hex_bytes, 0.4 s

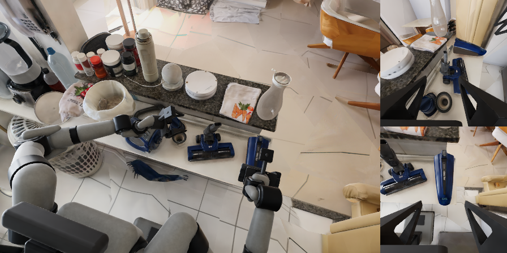R 255 809 301, 20 78 60, 96 -4 -28, 90. L -31 787 508, 90 39 22, 16 19 -97, 69. Camera 999, 0 85 53, 100 0 0

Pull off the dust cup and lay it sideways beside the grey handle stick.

80180380480B80E806000800800800800800800394
